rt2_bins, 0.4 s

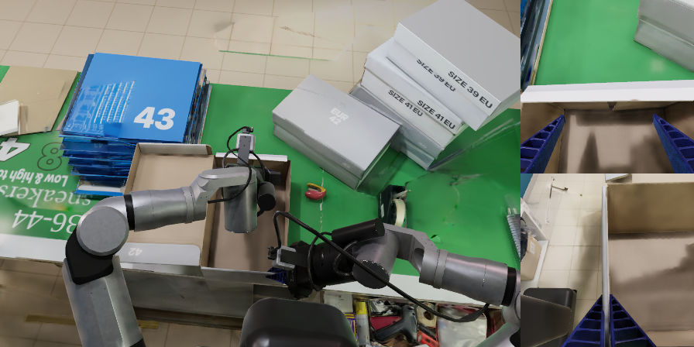R 282 15 100, -3 74 -67, 100 3 0, 7. L 553 96 109, 70 2 -71, 2 -100 -1, 103. Camera 19 28 1030, 49 3 -87, 10 -100 2

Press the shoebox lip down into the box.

0 128 128 128 128 128 128 255 136 134 161 130 126 100 0
